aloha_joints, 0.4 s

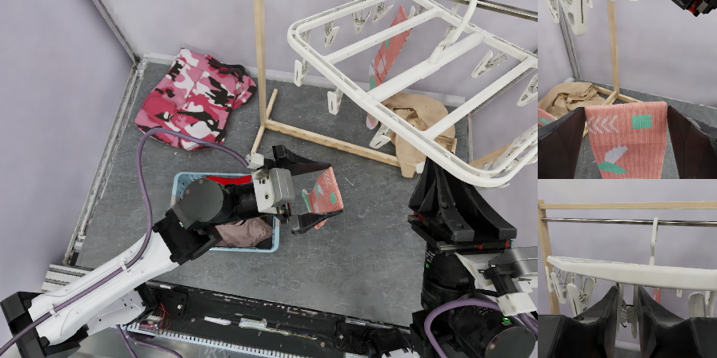R joints 22 54 58 28 8 -6, 311 -202 505, 83 20 52, 22 -97 1, 17. L joints -44 84 71 23 25 -4, 283 -79 398, 33 -93 17, -94 -34 0, 74. Camera 149 0 858, 28 5 -96, 17 -99 0
[-0.775, 1.460, 1.247, 0.402, 0.439, -0.070, 0.85, 0.382, 0.938, 1.006, 0.485, 0.147, -0.101, 0.20]

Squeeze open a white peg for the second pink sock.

[-0.808, 1.532, 1.049, 0.621, 0.408, -0.051, 0.74, 0.382, 0.938, 1.006, 0.485, 0.147, -0.101, 0.04]
